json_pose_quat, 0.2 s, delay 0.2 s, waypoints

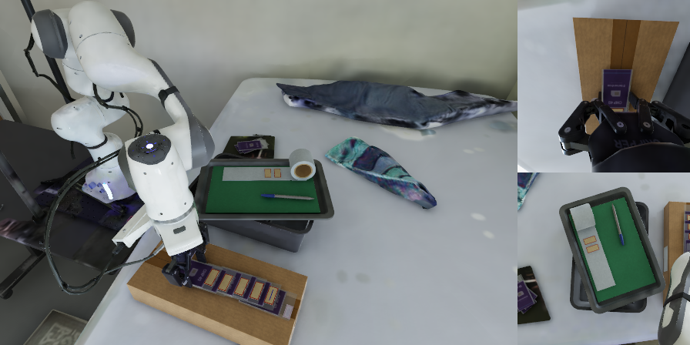R 541 -347 94, 8 0 -100, 3 100 0, 61. Camera 805 -671 714, -25 73 -64, 95 32 0
{"arm": {"position": [0.541, -0.347, 0.094], "rotation": [0.042, 0.015, 0.999, -0.001], "gripper": 0.061}}

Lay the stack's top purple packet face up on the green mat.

{"arm": {"position": [0.538, -0.345, 0.094], "rotation": [0.040, 0.015, 0.999, 0.003]}}
